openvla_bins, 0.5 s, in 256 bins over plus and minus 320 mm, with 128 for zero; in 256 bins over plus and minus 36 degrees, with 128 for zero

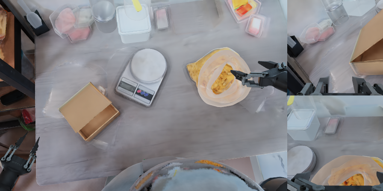R 301 -87 729, -40 -38 83, 91 -29 31, 103. L -364 136 798, 19 -72 67, 80 51 32, 38. Camera 929, 0 -28 -96

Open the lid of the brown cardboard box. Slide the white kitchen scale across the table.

74 131 143 72 107 140 255 160 135 121 173 74 185 92
